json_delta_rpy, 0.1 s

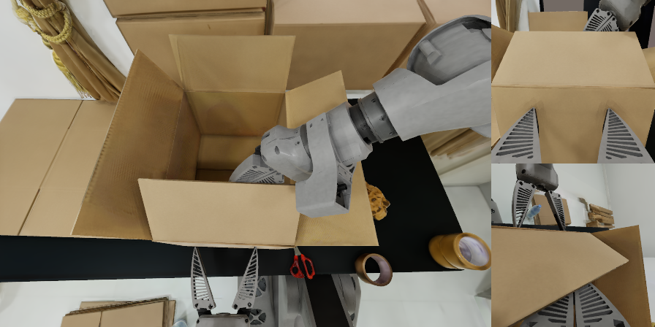R 441 264 319, -9 69 -72, 13 72 68, 0. L 324 284 202, 99 1 -15, 1 -100 0, 120. Camera 321 238 698, 40 0 -91, 0 -100 0

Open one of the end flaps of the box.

{"right": {"position": {"x": -10.9, "y": 1.6, "z": 8.4}, "rotation": {"roll": 0.8, "pitch": -0.5, "yaw": -1.3}}}
